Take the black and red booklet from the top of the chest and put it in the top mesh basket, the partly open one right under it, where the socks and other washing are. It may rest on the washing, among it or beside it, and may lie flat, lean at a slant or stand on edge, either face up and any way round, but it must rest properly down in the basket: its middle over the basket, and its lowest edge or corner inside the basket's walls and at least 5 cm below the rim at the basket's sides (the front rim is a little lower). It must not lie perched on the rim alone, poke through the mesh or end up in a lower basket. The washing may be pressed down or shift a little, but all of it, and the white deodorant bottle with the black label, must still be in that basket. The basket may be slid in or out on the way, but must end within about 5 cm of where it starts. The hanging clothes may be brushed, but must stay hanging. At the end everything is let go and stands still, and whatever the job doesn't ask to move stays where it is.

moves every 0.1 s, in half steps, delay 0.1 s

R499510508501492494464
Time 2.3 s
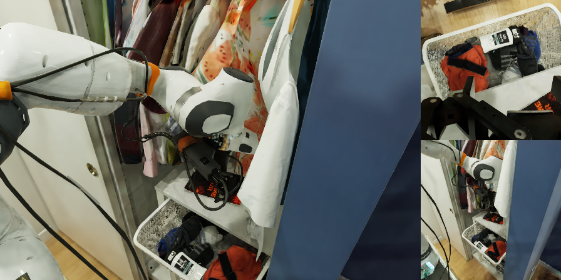C540 R497670394480598491438495579089e420559333

R500520518501482488464
R496536532500470480466
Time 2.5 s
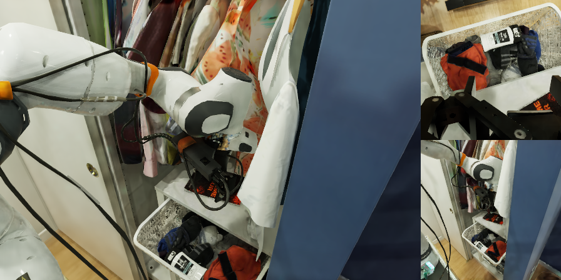C540 R497671395483598491435496576081e420559333

R495544538501462474477
R497548542501460472487
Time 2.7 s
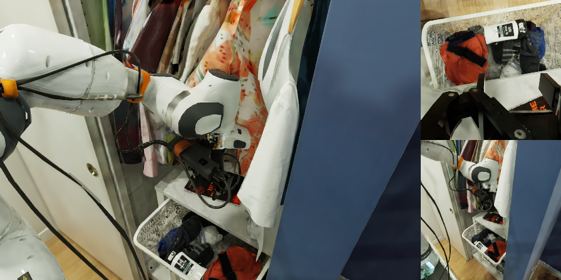C540 R497675399492599489426501567061e419559333

R497548540503460472500
R501546540503458472500
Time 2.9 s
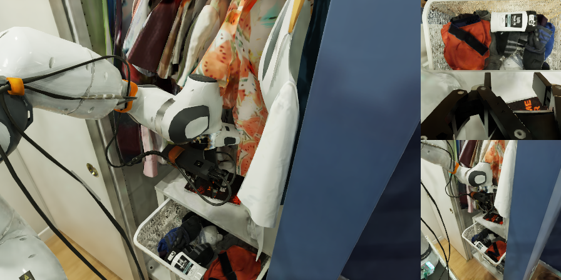C540 R496680404504599490417509555053e419559334

R501548540501458472500
R499550542501460472500
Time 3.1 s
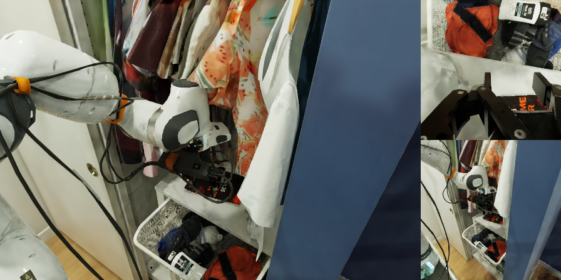C540 R496684408515599492410517541053e419559336

R499548542503460472500
R499548542503460472500
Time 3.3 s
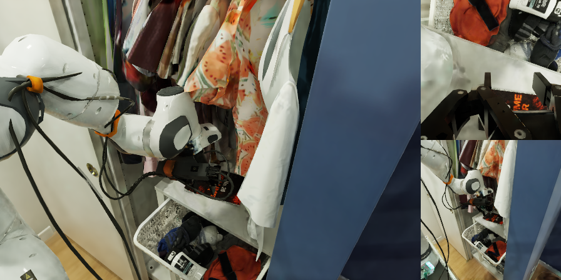C540 R495689413526597496407526527053e420559338

R501546540503460472500
R503546545504460470500
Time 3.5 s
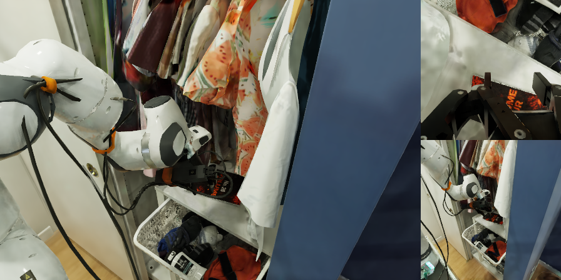C540 R495694417535594501407535512053e423560341

R503542541503466474500
R505528529502476482500
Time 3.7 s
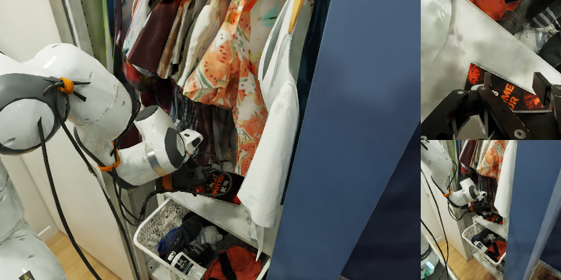C540 R495699421543590508410543500053e426562345

R503524527502480484500
R501520526502476484500
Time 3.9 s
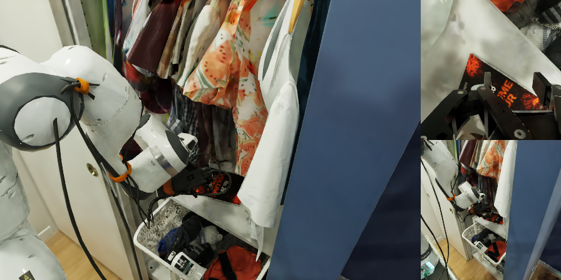C540 R495702424547587512413548492053e429563348

R499522524504482486500
R504518517503488492500
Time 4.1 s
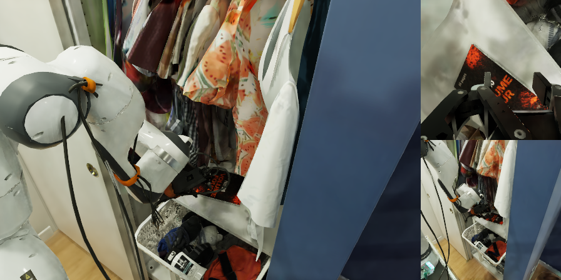C540 R494704426551584516417553486053e431564351

R503504508500494496500
R500498504
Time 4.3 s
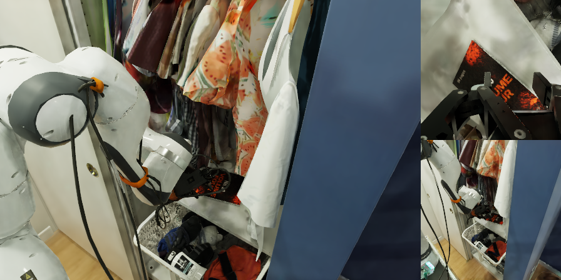C540 R495706427552583518418555483053e432565353

hold
hold
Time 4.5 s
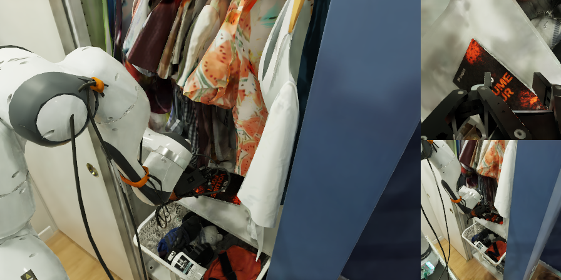C540 R495706428552583519418555483053e432565353

hold
R511504522500496496500
R521508541501492494500
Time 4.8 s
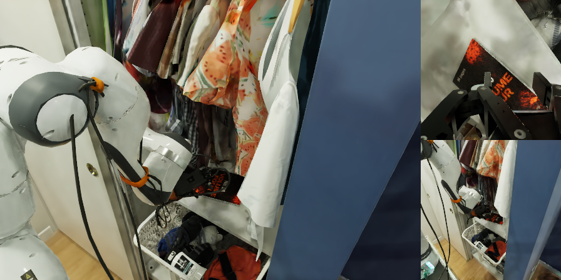C540 R495706428553583519419556482053e433566353

R539518577501488490500
R549522597499484488500
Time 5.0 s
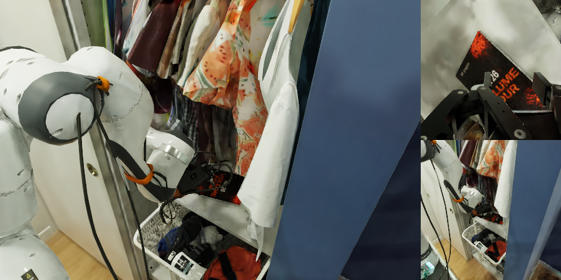C540 R498707433554581521421558479053e435568356

R554522607499482488500
R552522603499482488500
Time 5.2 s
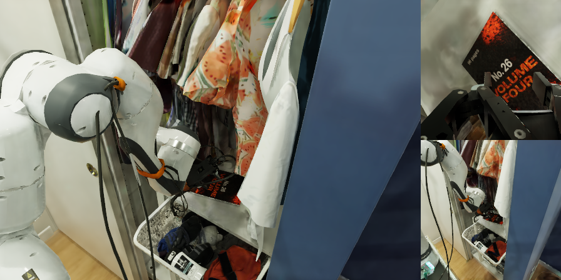C540 R503709443556579524425561474053e439572363

R549520595501486490500
R543520594501488490500
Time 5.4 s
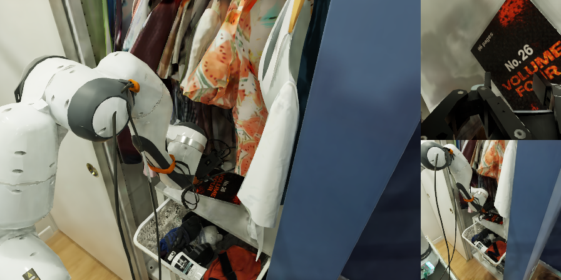C540 R508711453558577527429564470053e442578369

R534520585501492494500
R529520578500496498500
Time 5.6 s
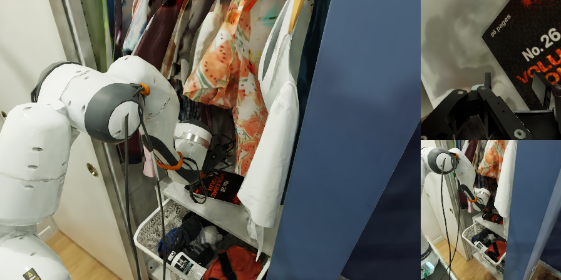C540 R512713462559575530433566467053e445583374

R522518569
R518516567
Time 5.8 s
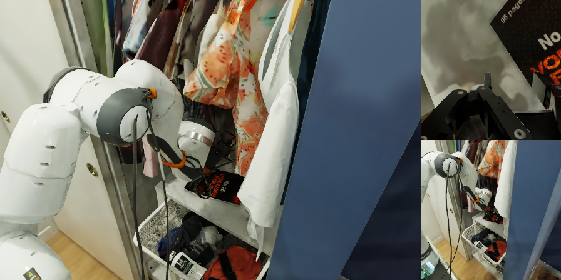C540 R515715470559575530434567466053e447588377

R513514556
R513512546
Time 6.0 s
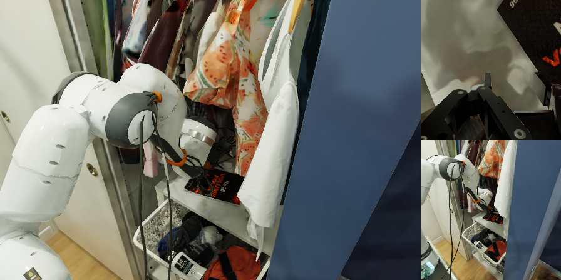C540 R516716476559575530434567466053e449592380

R509508529
R508506521
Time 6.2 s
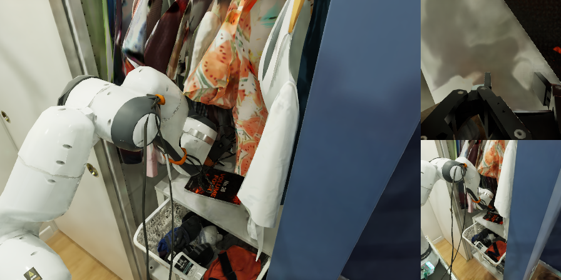C540 R517718480559575530434567466053e450594382

R503502510
R503500506
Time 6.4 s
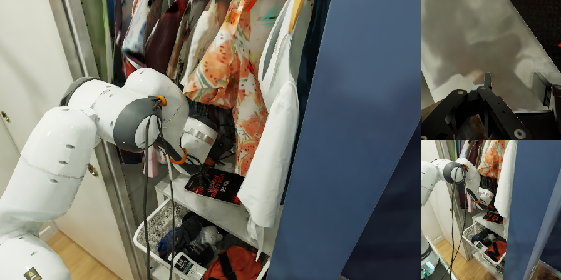C540 R517718482559575530433566466053e450596383

R502498502
hold
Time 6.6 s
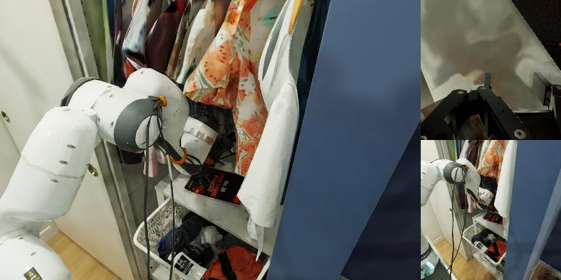C540 R517718482559575530434566466053e450596383

hold
hold
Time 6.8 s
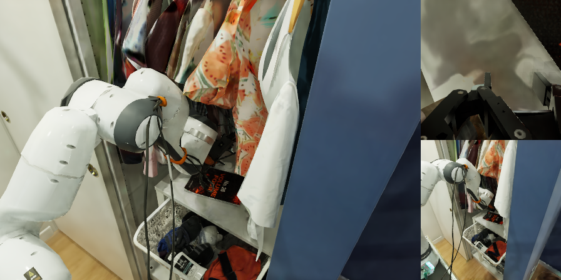C540 R517718482559575530434566466053e450596383

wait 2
R502504502
R502510502
R502514502
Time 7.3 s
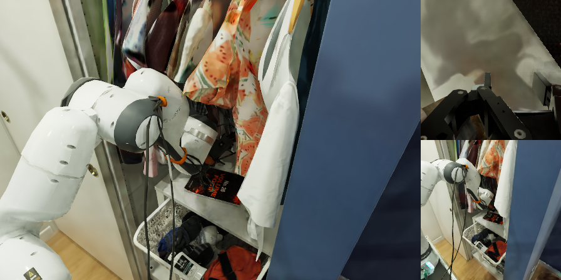C540 R518718482559575530433567466053e450596383

R500516500
R498514500
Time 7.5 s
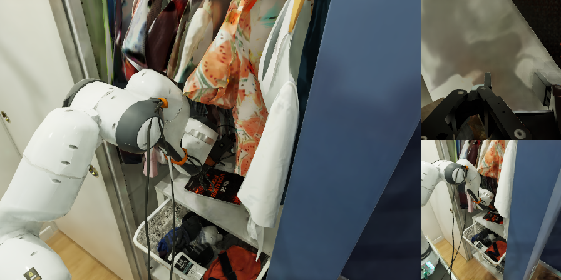C540 R518720482559575530433566466053e451597383

R498514500
R500514500
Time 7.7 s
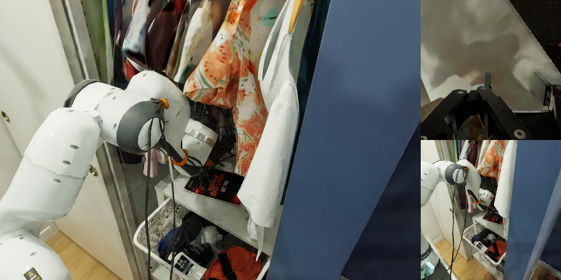C540 R518721482559575530433566466053e451598384

R500514500
R500514500
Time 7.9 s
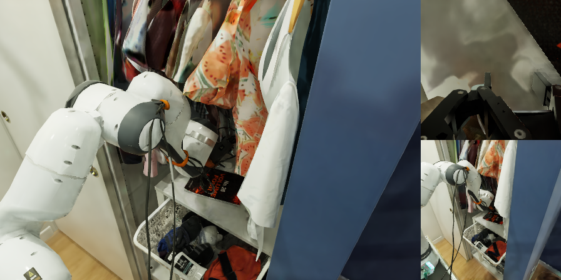C540 R518722482559575530433566466053e451599384

R498516500
R498522498
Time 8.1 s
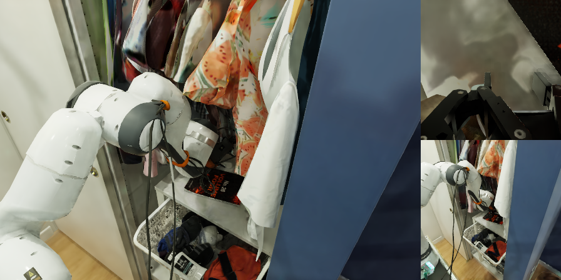C540 R518722482559574530434567466053e451599384

R500500500
R500500500
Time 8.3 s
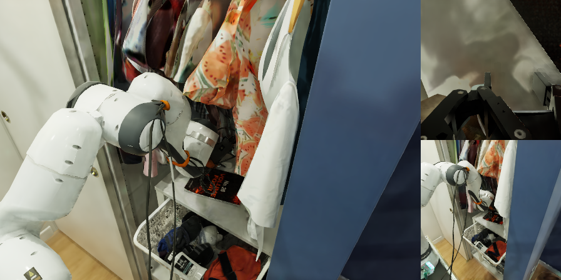C540 R518722483560574531434567467053e451599385

hold
hold
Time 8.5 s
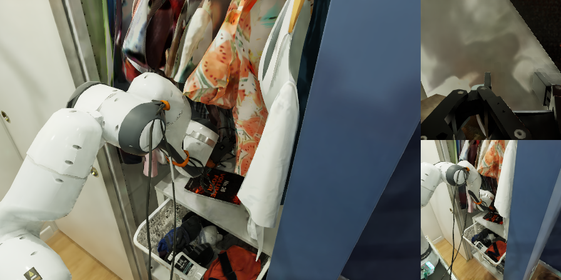C540 R518722483559575530434567466053e451599385

hold
hold
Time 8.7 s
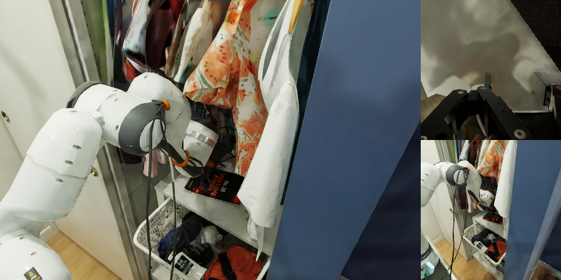C540 R518722483559575530434567466053e451599385

hold
R493498489
R488496480
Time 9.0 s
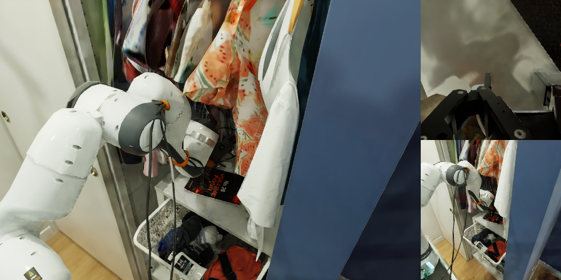C540 R518722483559575530433567466053e451599384

R480496463
R475496455
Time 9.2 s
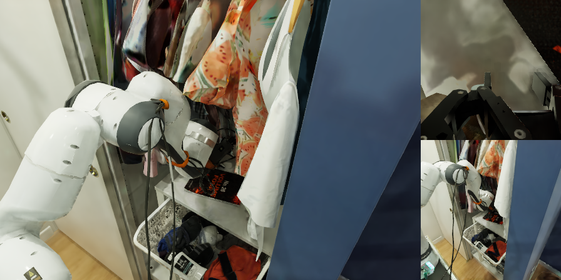C540 R517722480559575530433566466053e451597384

R470498448
R470502446
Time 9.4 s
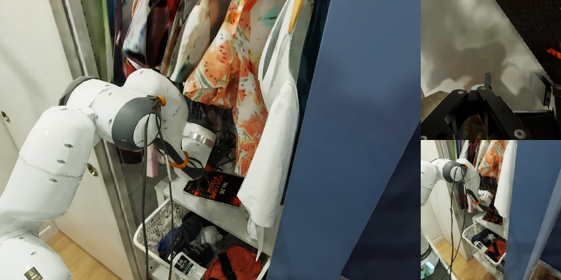C540 R515721476559575531434567466053e449594382

R470506446
R470508446
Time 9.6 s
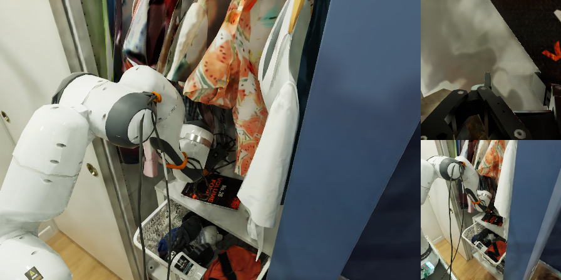C540 R512721471559574531434567466053e448591380

R469508444
R469508444
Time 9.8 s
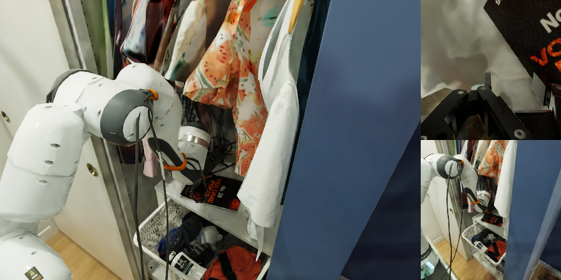C540 R509721467559574531434567466053e447588379

R469508444
R500500500
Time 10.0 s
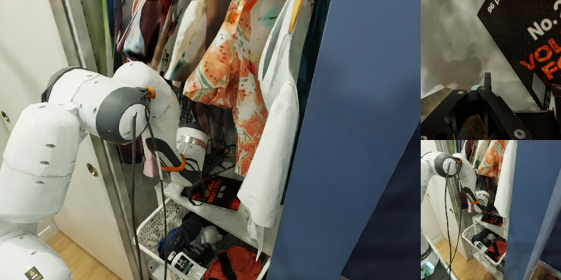C540 R508721464559574531434567466053e446586377

R500500500
R511502524
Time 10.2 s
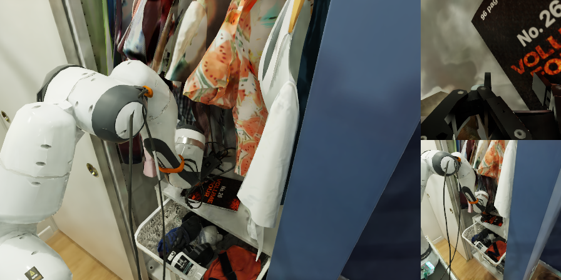C540 R507720462559574531434567466053e445585377

R496510498
R499500494
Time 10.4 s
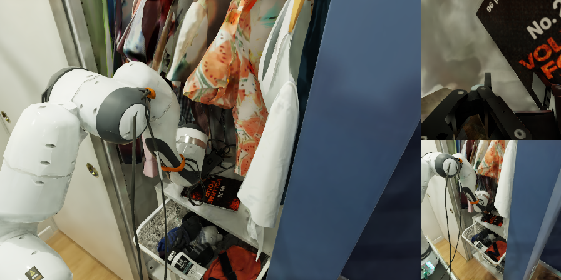C540 R508721464559575530433567466053e446587378

R498500496
hold
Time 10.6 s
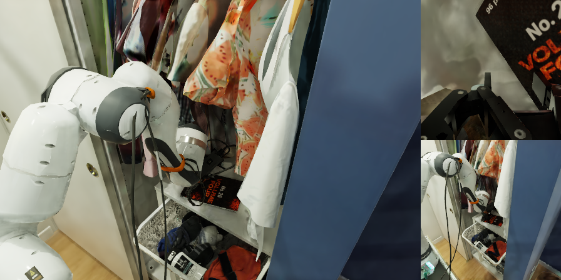C540 R508721464559575530433566466053e446587378

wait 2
R500490502500502502500
R502480502500506504500
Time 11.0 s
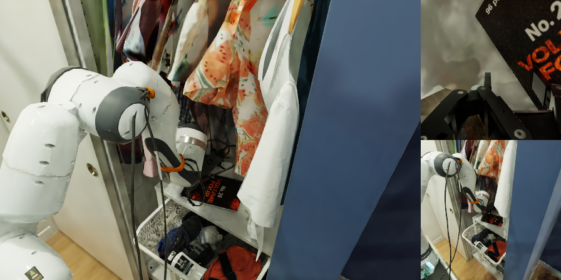C540 R508721464559575530433566466053e446586378

R508478513496518514500
R515484522494528519500
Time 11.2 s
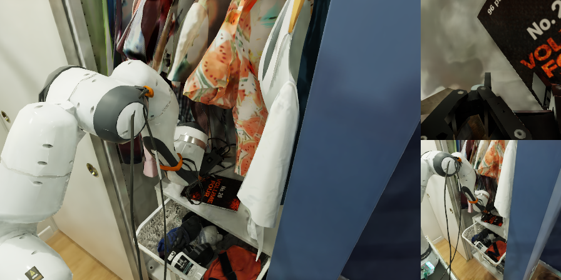C540 R508719464559576528430565469053e445586377

R522496535491532525500
R523506539493532525500
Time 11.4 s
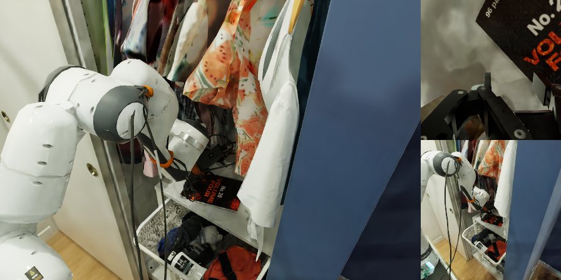C540 R510717466555581520423559476053e446586377

R520516531493526521500
R517514524494522517500
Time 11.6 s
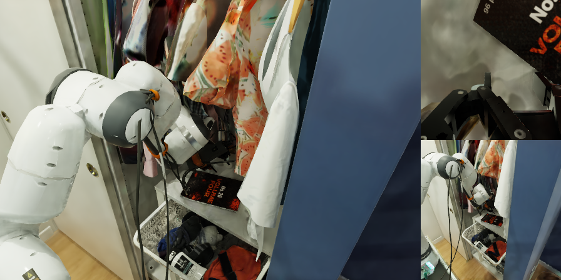C540 R512718469550586511416551484053e448589378

R510506519497516512500
R512500518499512510500
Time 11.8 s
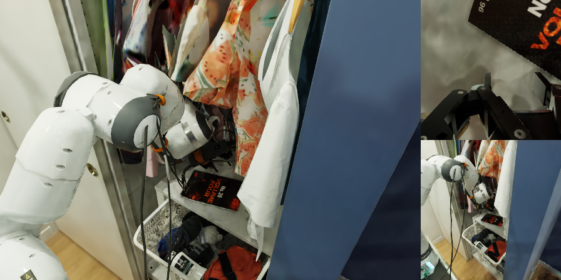C540 R512720471546589506412546489053e450592379

R524494517502506504500
R513500508
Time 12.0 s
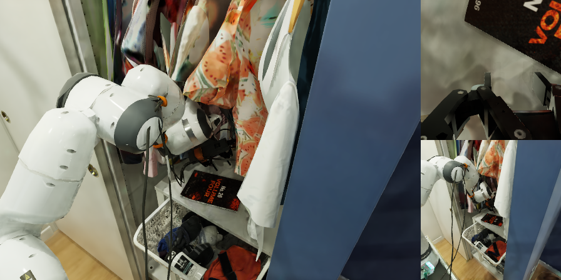C540 R514720472544590504411544492053e451593380

R494504501
R500498504
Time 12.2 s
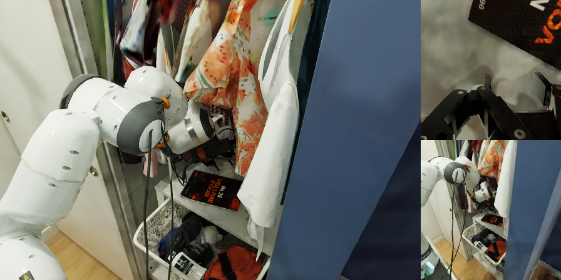C540 R514720472543590504410543492053e452594380

R503496504
R503496504
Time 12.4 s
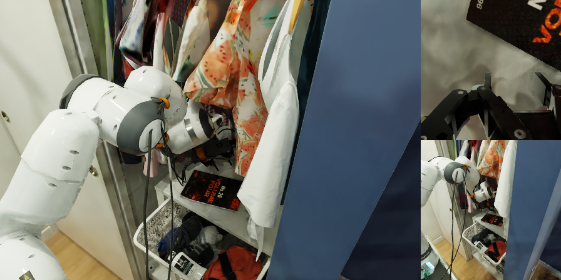C540 R514720472543590504410543492053e452594380

hold
hold
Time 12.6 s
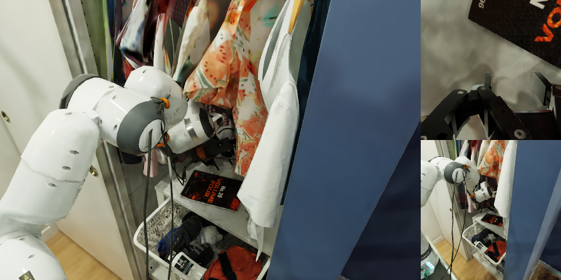C540 R514720472543590504410544492053e452594380

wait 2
R500506500
R500510500
R500516500
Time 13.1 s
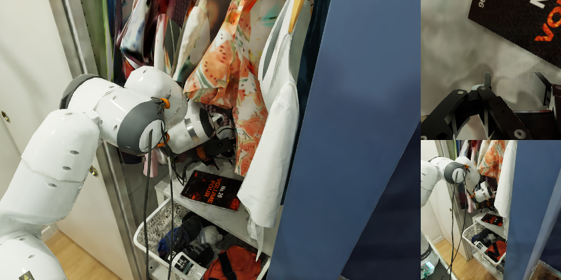C540 R514720473543590504410543492053e452594380

R502514500
R502514500
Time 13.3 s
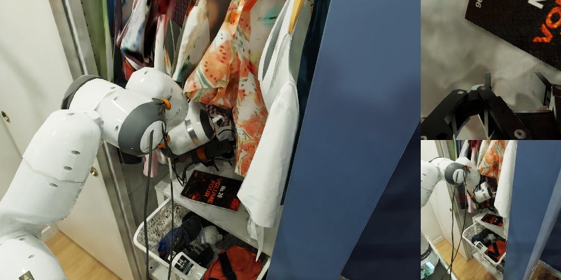C540 R514721472543590504410543492053e452595380

R502512500
R500514502
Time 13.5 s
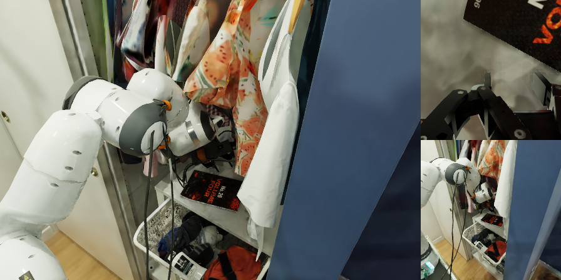C540 R514723472543590504410543492053e453595381

R502514502
R502514502
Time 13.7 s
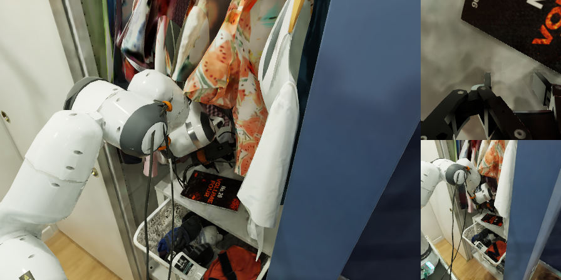C540 R514724472543590504410543492053e453596381

R500500500
hold
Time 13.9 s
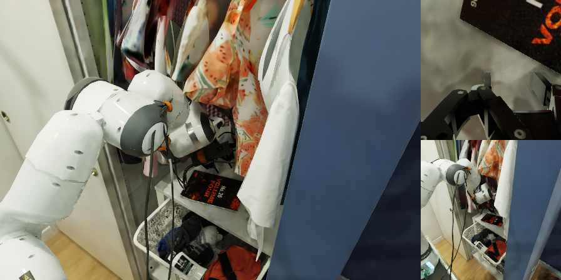C540 R514724473543590504410543492053e453596381

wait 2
R497498494
R493496487
R487496474
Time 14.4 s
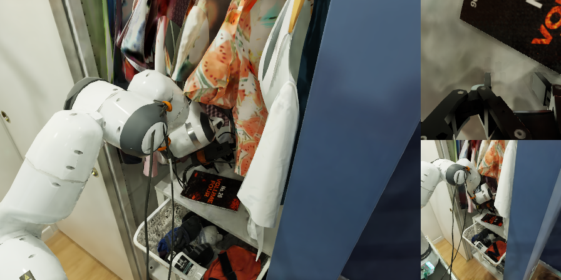C540 R514724472543590504410543492053e452596381

R484496466
R480498461
